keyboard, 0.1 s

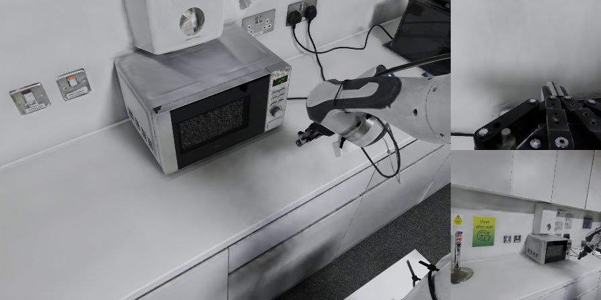R 223 776 759, -39 88 27, -81 -19 -56, 0. Camera 869, 0 73 68, 100 0 0

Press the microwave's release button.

> a1 f3 w8 i1 j2 x1
